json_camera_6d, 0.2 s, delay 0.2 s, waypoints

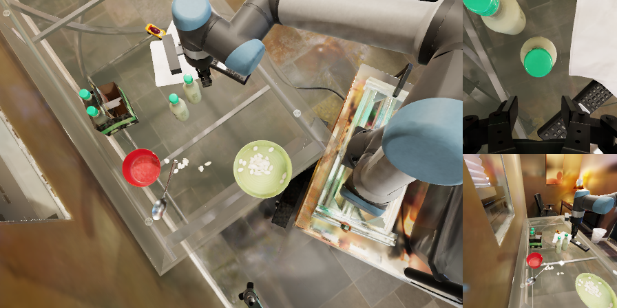R -79 -230 862, 0 17 99, -27 -95 16, 45. Camera 975, 0 -17 -99
{"arm": {"position": [-0.079, -0.230, 0.862], "rotation": [-0.963, 0.264, -0.049, -0.268, -0.950, 0.158], "gripper": 0.045}}

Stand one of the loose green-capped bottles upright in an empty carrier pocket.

{"arm": {"position": [-0.123, -0.217, 0.860], "rotation": [-0.963, 0.264, -0.048, -0.269, -0.950, 0.160], "gripper": 0.045}}
